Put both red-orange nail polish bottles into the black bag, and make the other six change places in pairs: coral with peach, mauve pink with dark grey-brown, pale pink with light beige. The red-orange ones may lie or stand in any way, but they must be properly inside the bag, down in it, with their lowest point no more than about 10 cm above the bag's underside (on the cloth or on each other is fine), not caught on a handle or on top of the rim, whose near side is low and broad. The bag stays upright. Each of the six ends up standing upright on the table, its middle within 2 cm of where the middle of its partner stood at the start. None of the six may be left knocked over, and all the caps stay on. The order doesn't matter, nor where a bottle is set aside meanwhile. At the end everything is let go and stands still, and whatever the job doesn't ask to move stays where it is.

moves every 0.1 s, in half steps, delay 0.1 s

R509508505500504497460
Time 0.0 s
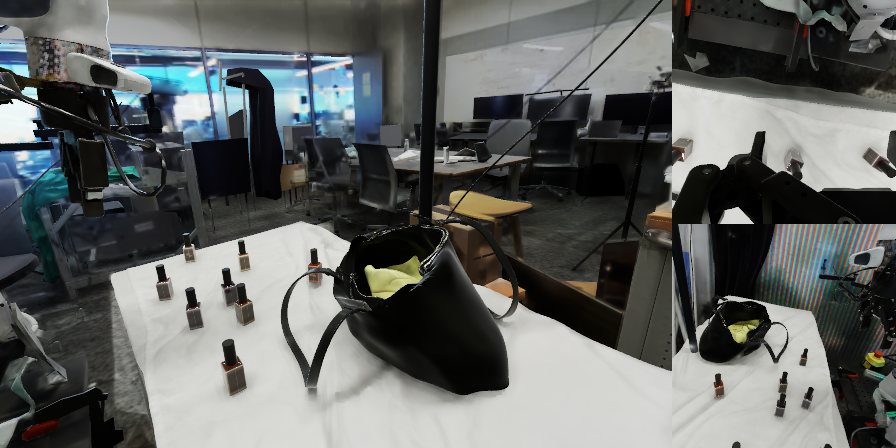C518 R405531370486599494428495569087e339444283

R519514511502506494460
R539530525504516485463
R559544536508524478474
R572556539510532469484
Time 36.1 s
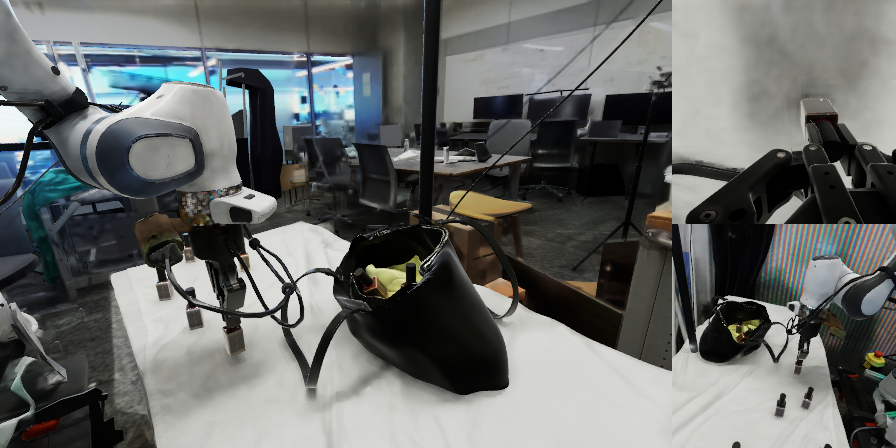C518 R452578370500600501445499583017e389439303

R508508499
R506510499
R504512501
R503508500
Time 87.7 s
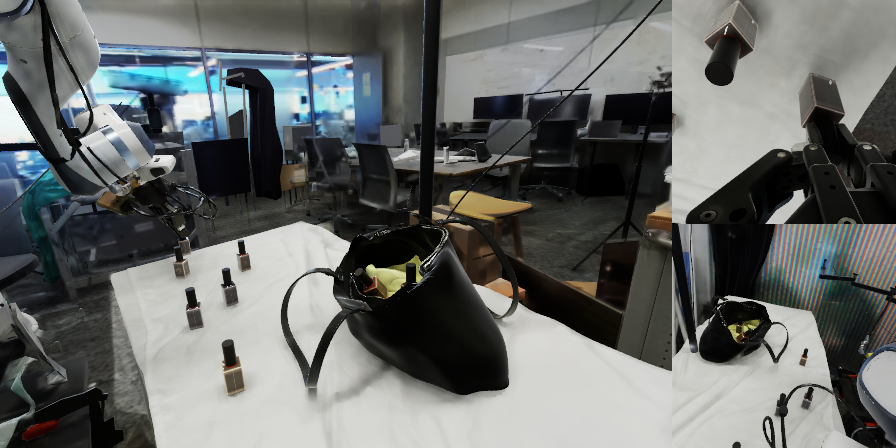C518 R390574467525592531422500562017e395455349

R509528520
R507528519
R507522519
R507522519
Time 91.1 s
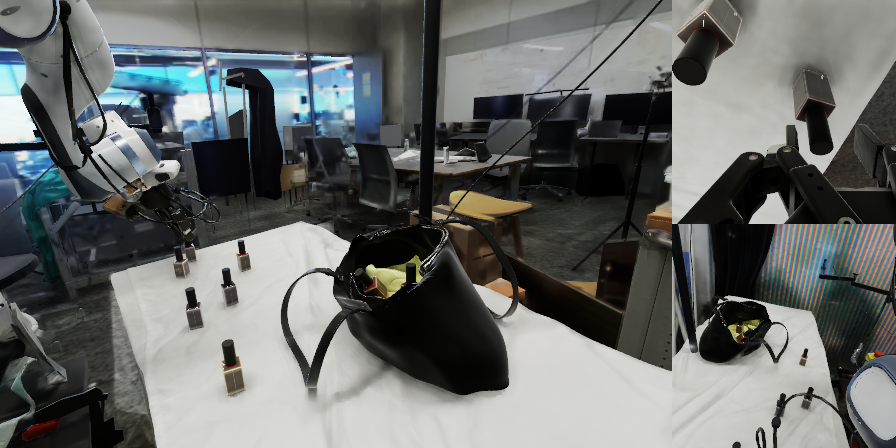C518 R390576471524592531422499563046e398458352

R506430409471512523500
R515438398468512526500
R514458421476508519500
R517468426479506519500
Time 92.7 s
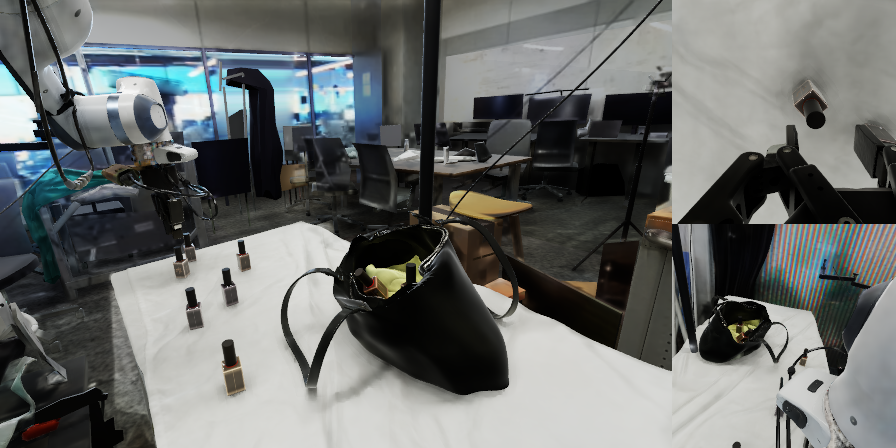C518 R395567447504600501431502572046e399450339

R501502496499500507500
hold
R500496500
R500496500
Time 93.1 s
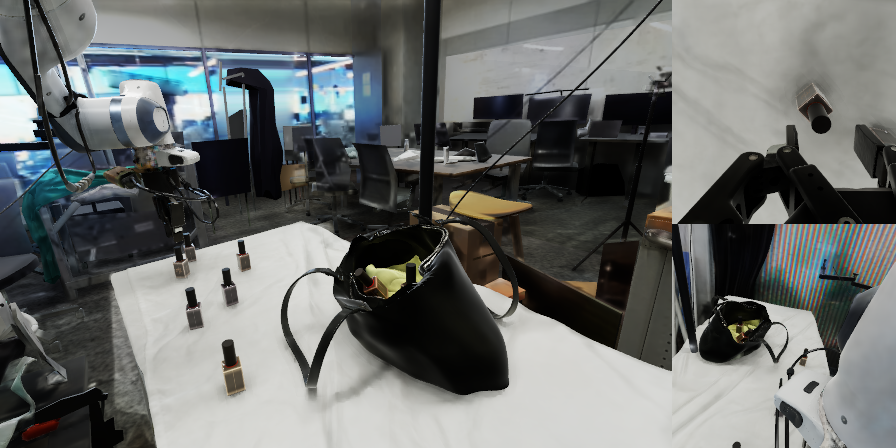C518 R396569446502600500431502572046e400451339

R500496500
R500496500
R502496501
R500496503
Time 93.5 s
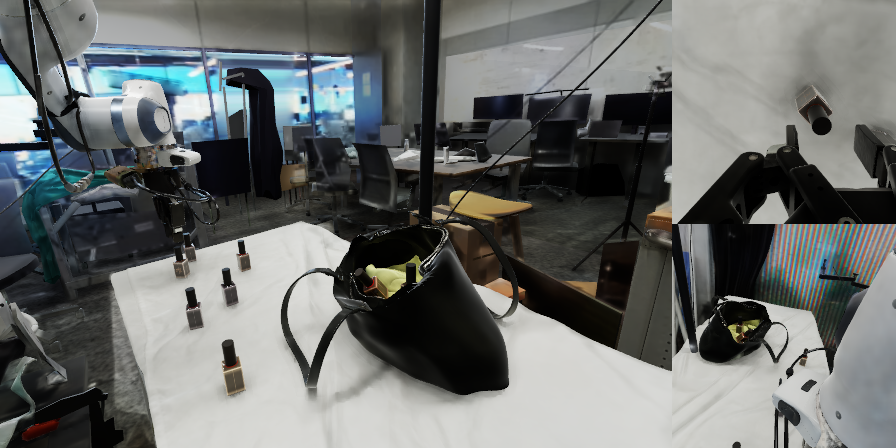C518 R396569445500600499431501572046e400451339

R500496503
R497496503
R497496503
R497496503
R500496503
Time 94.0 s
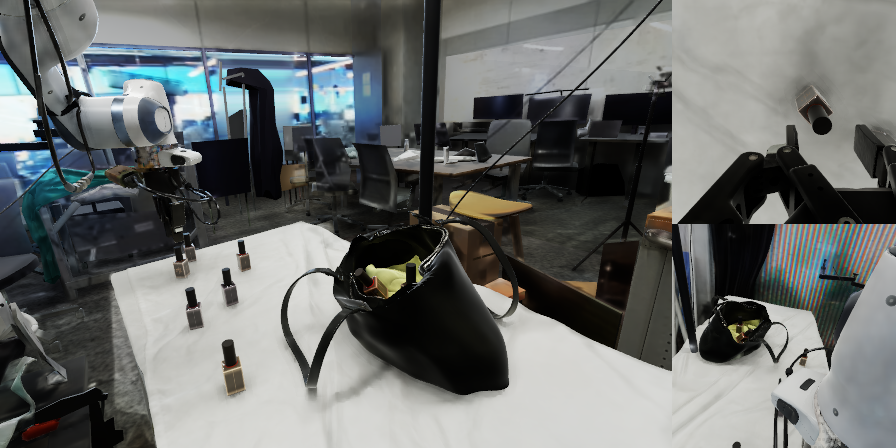C518 R396569445500600500431500572046e400451339

hold
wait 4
R497522500
R497544500
R497564500
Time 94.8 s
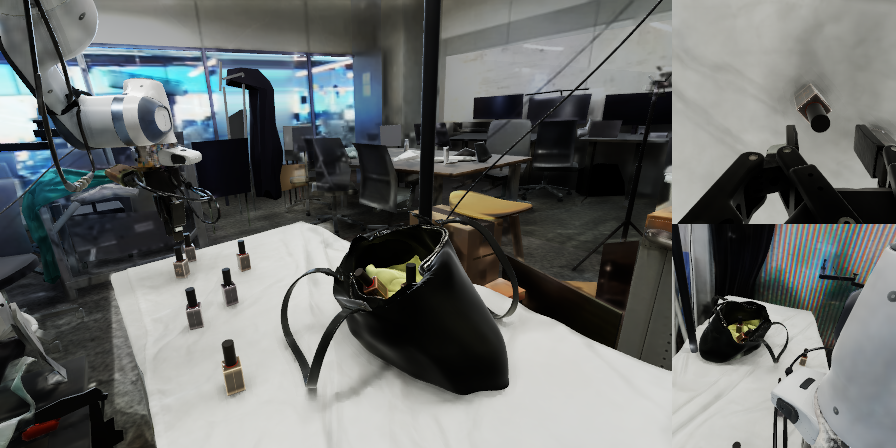C518 R396569446500600500431500572046e400451339

R499580502
R497576503
R496566505
R496546507
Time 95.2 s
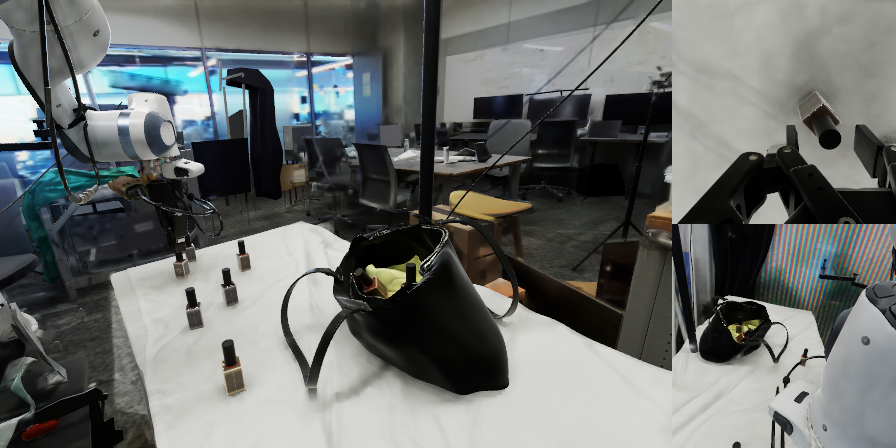C518 R396576445499600500430499572046e403453341

R498530506
R499520507501502496490
R499516507501502493490
R501516506501502493487
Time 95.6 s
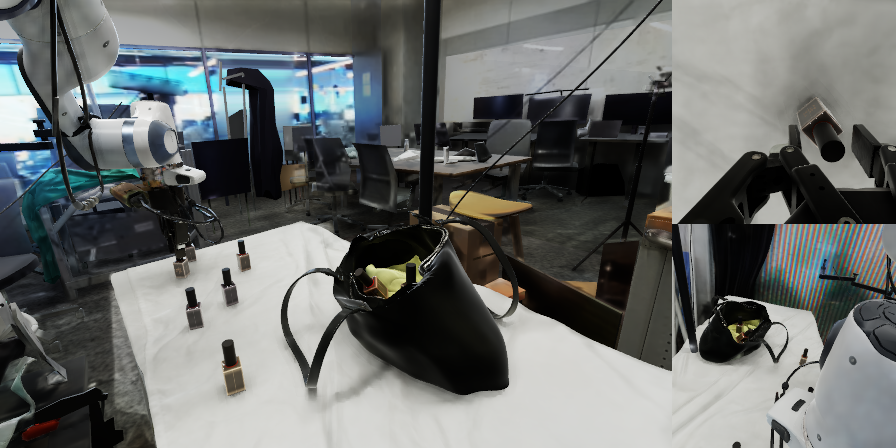C518 R395579445498600500430499572039e404455342

R501516506499502494494
R501512506501502496466
R501508506501502498470
R502506504500500500475
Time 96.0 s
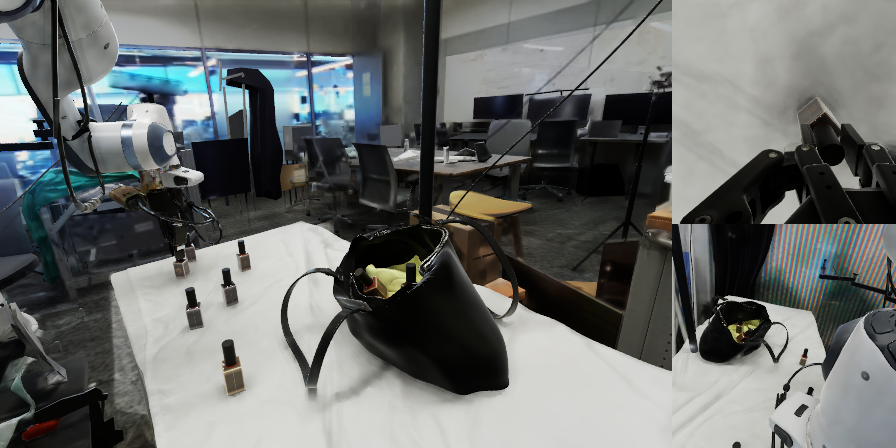C518 R395580445500600500431501572026e404455343

R502504501500500500484
R502488501499500502484
R500472500499500502484
R502454488
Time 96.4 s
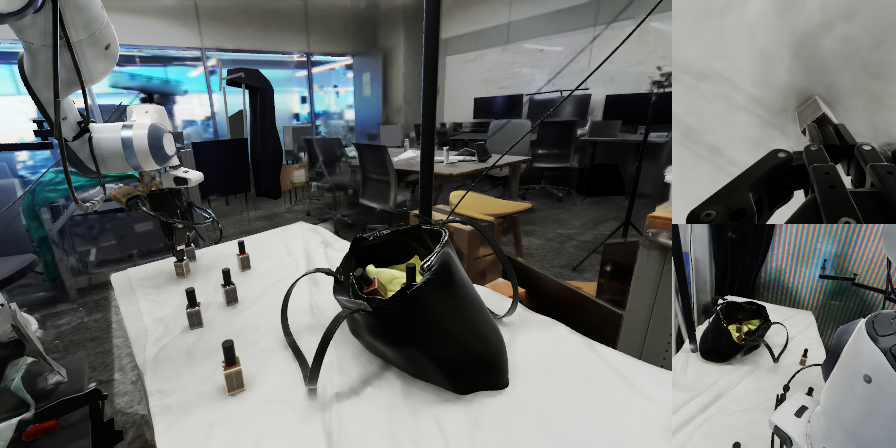C518 R395581446501600500431501572017e404456343

R501438477
R504432446
R508430416e419424422
R511446387494496498490e394416414
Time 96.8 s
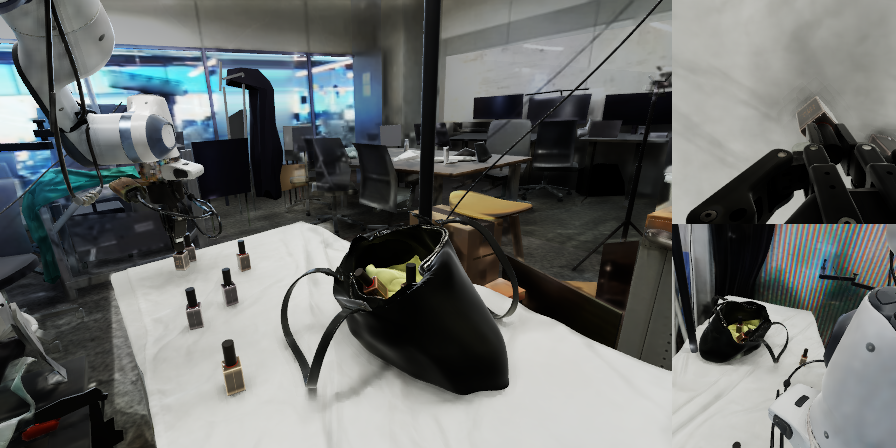C518 R395575446499600502432497573017e402453340

R514464368494496495490
R515488367496496492490
R515508372496498489490
R517518392496498489490
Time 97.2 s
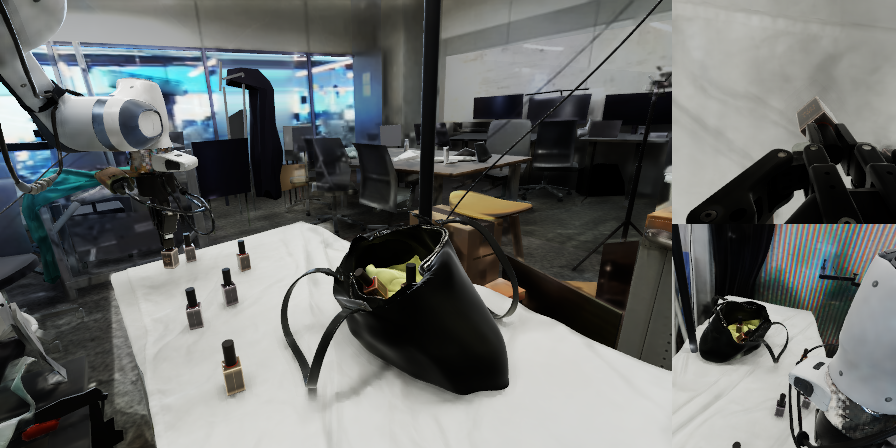C518 R396569434495600502432495573017e393445331

R516532415496498489490
R515536435496498489490
R511538449496498492490
R508532462
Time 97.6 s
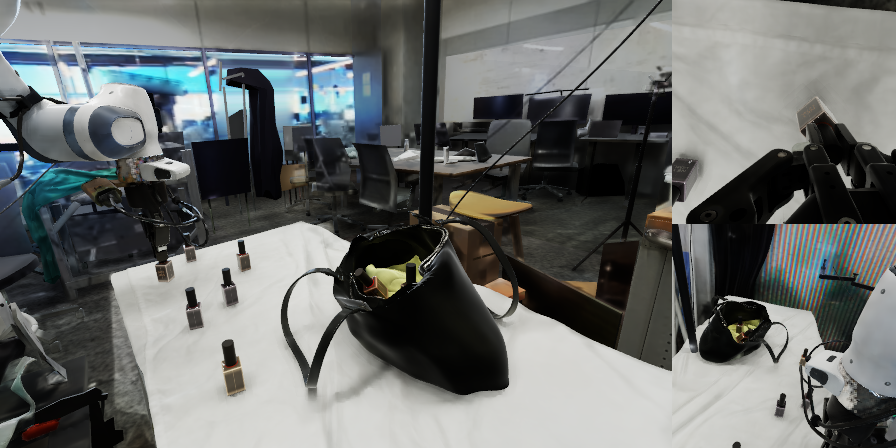C518 R397573424499600501432498573017e382440327

R510528472
R510526482
R503526487
R496528489
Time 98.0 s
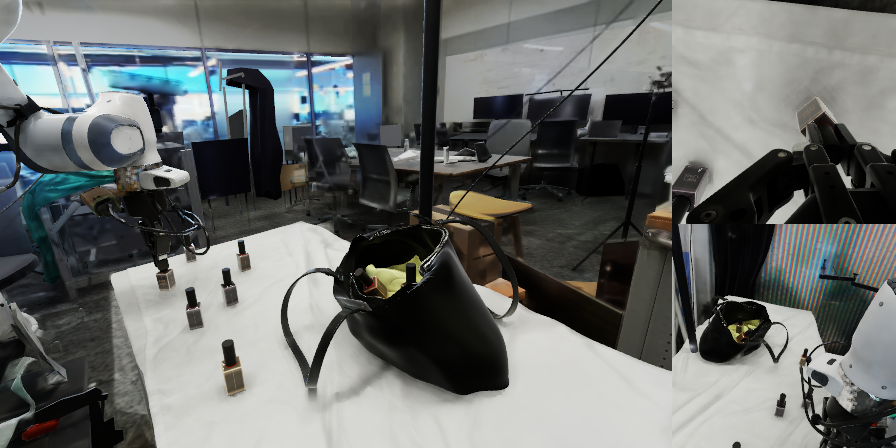C518 R398576421501600500431500572017e383441327

R494522492
R494522492
R494522492
R496516492
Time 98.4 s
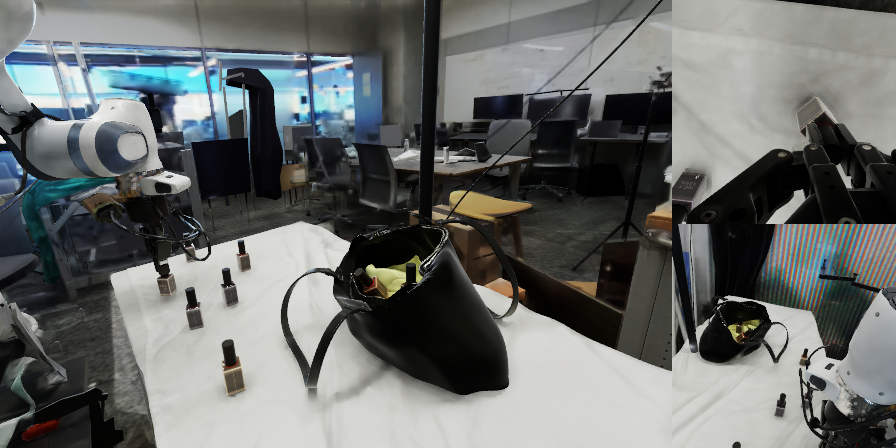C518 R398579421501600500431500572017e387442328

R496512492
R496508492
R498504493
R498504493
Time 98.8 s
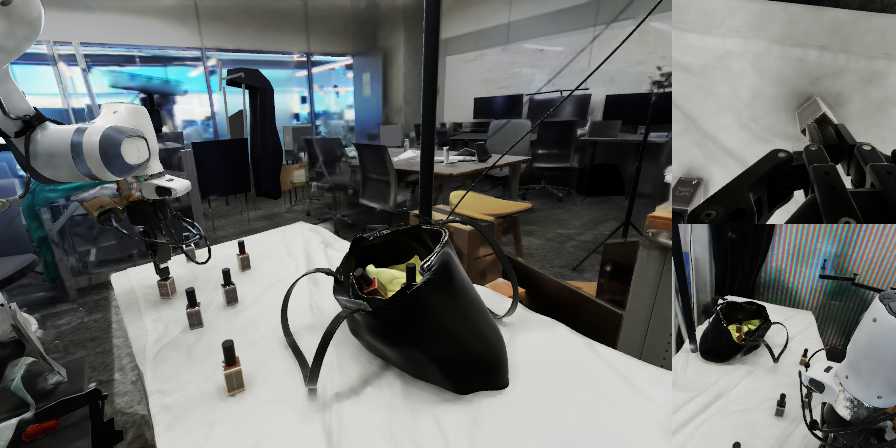C518 R398580421500600500431500573017e389442329

R498502493
R498502493
R499502494
R499502494
R501500496
R501500496
R501500496
R501500496
R501500496
R501500496
R501500496
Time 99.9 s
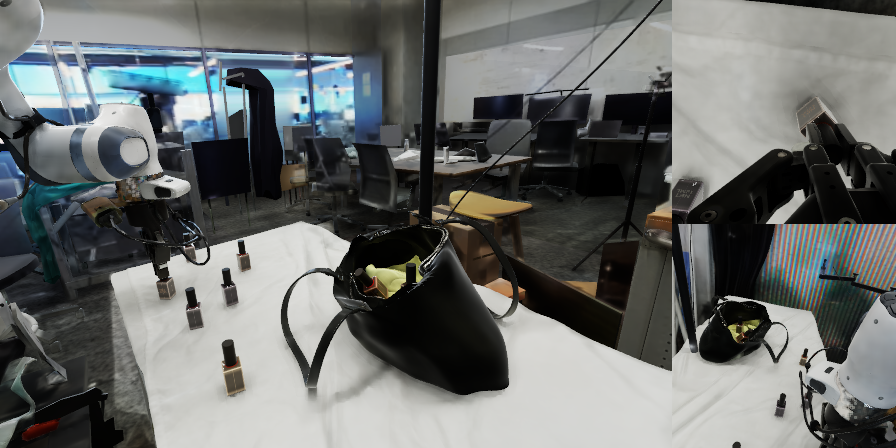C518 R398581420500600500431500572017e388442329

R501500496
hold
hold
hold
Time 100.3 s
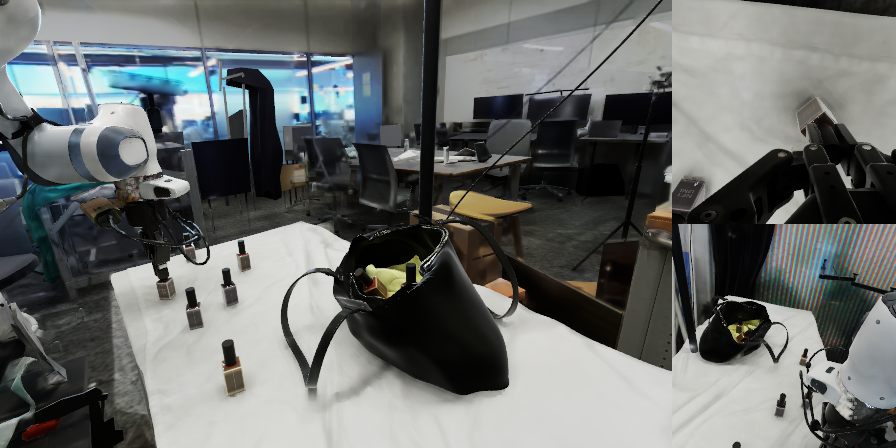C518 R398581420501600500431501572017e388442329

hold
R500500500499500502530
R500502500499500502530
R500500500500500500529
R500498503500500500519
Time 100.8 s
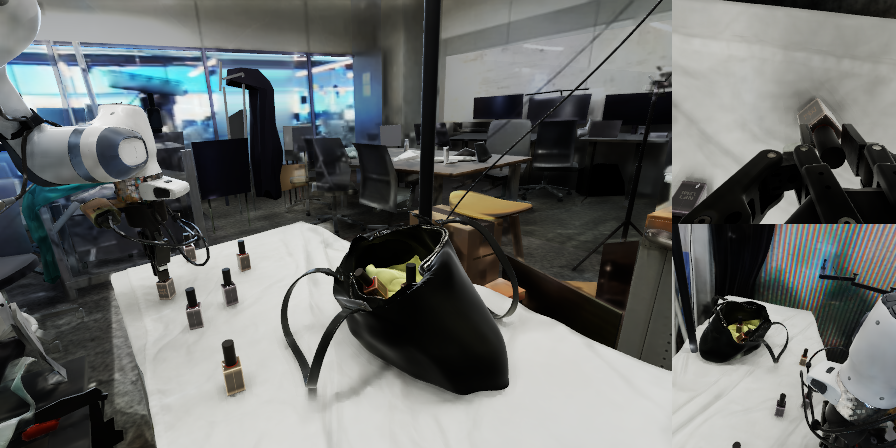C518 R398581419501600500431501572032e388442328

R501482506502500501510
R501468506
R503448505
R510436501
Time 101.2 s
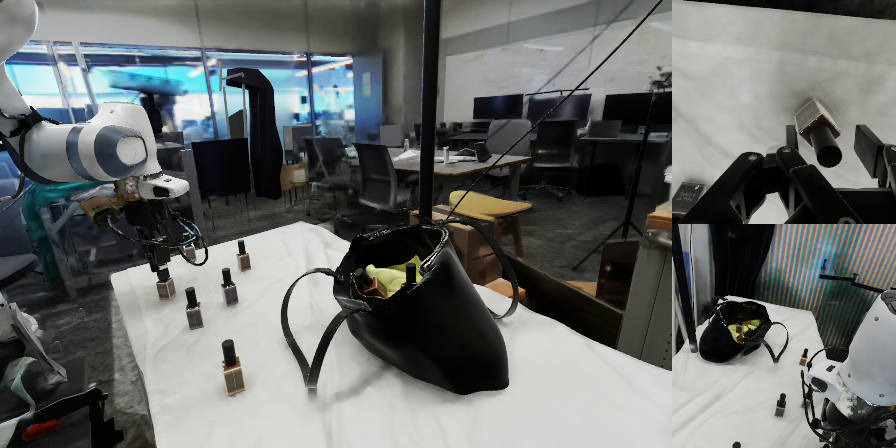C518 R397579420499600501432499573047e386441328

R533428491497496495500
R557426485495494491500
R582434483496494486500
R594438484499494489500
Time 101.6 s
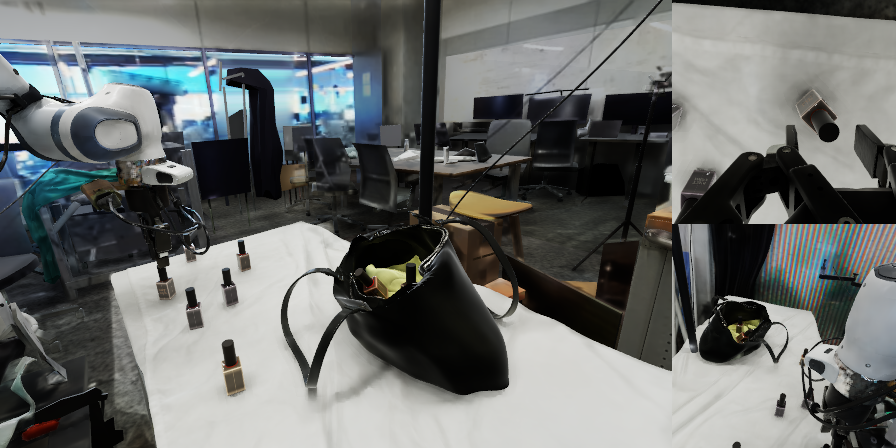C518 R401572419497600501433497574047e371439327

R595446486499494494500
R591456488
R589466491502496504500
R590472492501494506500
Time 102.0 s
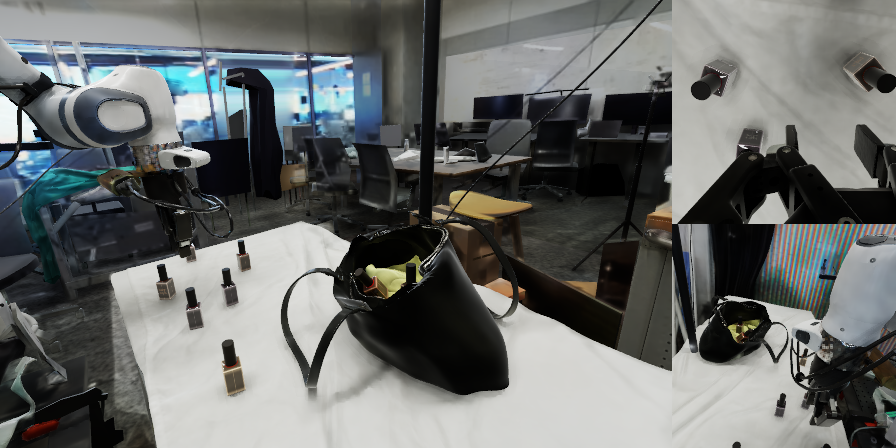C518 R415566415503600500433502574047e363439327

R565480497501494506500
R558486502499494507500
R551492504501494508500
R550494505502494507500
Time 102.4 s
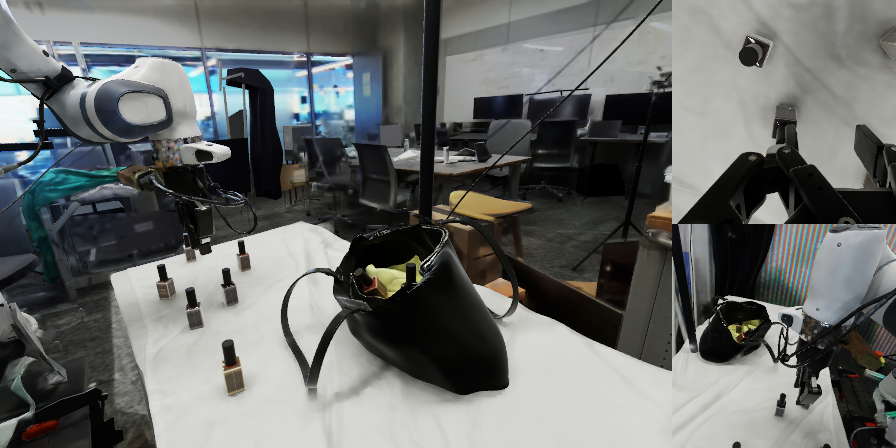C518 R426564412504600499433503574047e368439326

R539494506502496507500
R529502509502498507500
R522508511502498507500
R518512513
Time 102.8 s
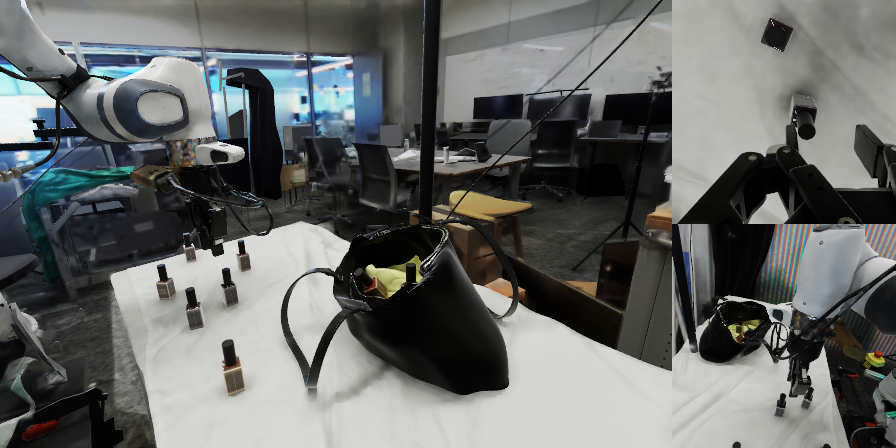C518 R432564411503600499432503573047e376439325

R517512514
R517512514
R516512516
R516512516
